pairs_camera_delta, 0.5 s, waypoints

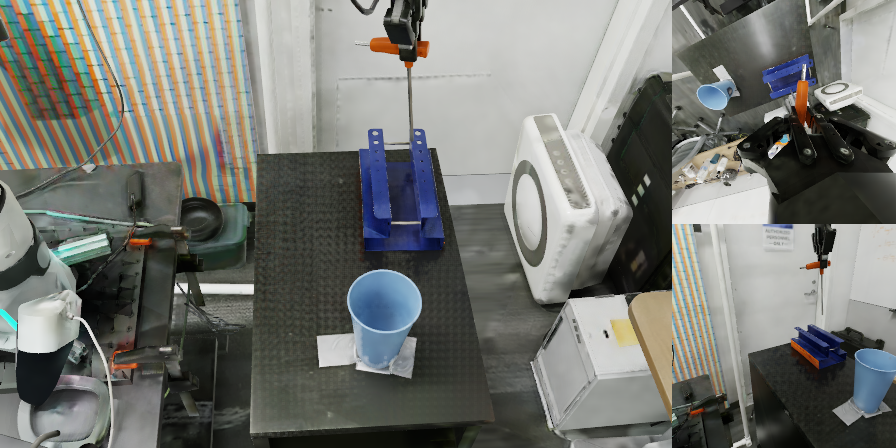R 92 -221 792, 11 60 79, 30 -78 55, 19. Camera 804, 1 -62 -78

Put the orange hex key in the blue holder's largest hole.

position x=+23 y=-57 z=+63 rotation rx=-0.7 ry=+0.3 rz=+2.5 grip=-19
